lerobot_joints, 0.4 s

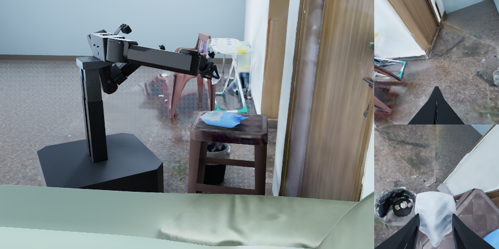R joints -81 54 93 -118 -62 -56 56, 615 -264 701, 73 -9 -67, 13 -95 28, 43. L joints 16 -32 -2 118 22 -13 -60, 587 273 700, 92 -13 -38, -29 -87 -39, 0. Torso joints 239. Base. Camera -387 -1828 1105, 44 83 -34, 88 -47 0
{"right_j1.pos": -81.4, "right_j2.pos": 53.8, "right_j3.pos": 93.4, "right_j4.pos": -117.7, "right_j5.pos": -61.8, "right_j6.pos": -56.3, "right_j7.pos": 56.4, "right_grip.pos": 43, "left_j1.pos": 16.4, "left_j2.pos": -32.2, "left_j3.pos": -1.7, "left_j4.pos": 117.9, "left_j5.pos": 21.6, "left_j6.pos": -12.5, "left_j7.pos": -60.4, "left_grip.pos": 0, "t1.pos": 239.4, "forward.pos": 0.0, "left.pos": 0.0, "turn_left.pos": 0.0}

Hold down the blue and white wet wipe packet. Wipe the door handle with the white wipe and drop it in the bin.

{"right_j1.pos": -67.9, "right_j2.pos": 42.4, "right_j3.pos": 88.7, "right_j4.pos": -107.5, "right_j5.pos": -66.9, "right_j6.pos": -58.8, "right_j7.pos": 45.6, "right_grip.pos": 0, "left_j1.pos": 16.4, "left_j2.pos": -32.2, "left_j3.pos": -1.7, "left_j4.pos": 117.9, "left_j5.pos": 21.6, "left_j6.pos": -12.5, "left_j7.pos": -60.4, "left_grip.pos": 0, "t1.pos": 239.4, "forward.pos": 0.0, "left.pos": -0.1, "turn_left.pos": 0.0}
